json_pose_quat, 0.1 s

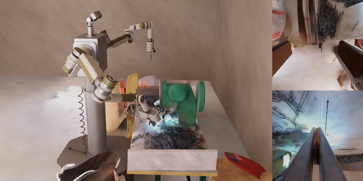R 476 -187 42, 27 47 -84, -87 49 0, 0. L 407 381 382, 0 1 -100, 0 -100 -1, 84. Camera 522 -1837 901, -10 93 -34, 99 11 0
{"right": {"position": [0.476, -0.187, 0.042], "rotation": [0.248, -0.483, 0.828, 0.142], "gripper": 0.000}, "left": {"position": [0.407, 0.381, 0.382], "rotation": [0.005, -1.000, -0.001, 0.000], "gripper": 0.084}}

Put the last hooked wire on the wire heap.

{"right": {"position": [0.470, -0.170, 0.034], "rotation": [0.248, -0.482, 0.829, 0.142], "gripper": 0.019}, "left": {"rotation": [0.005, -1.000, -0.001, 0.001]}}
